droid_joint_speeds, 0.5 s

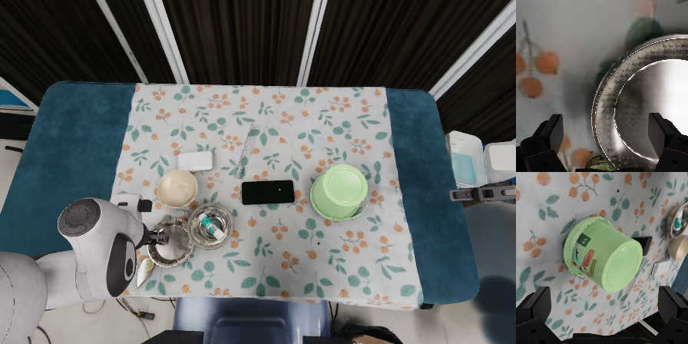R joints 4 11 -46 -120 43 93 61, 442 -433 253, 10 70 -71, -28 70 66, 85. L joints -1 5 9 -165 -4 171 -36, 342 300 33, 1 0 -100, 4 -100 0, 67. Camera 251 -2 828, 36 1 -93, 4 -100 1

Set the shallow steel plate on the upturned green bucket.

[0.00, 0.00, 0.00, 0.00, 0.00, 0.00, 0.00, 0.00, 0.01, 0.00, -0.01, 0.00, -0.01, 0.01, 0.00, 1.00]
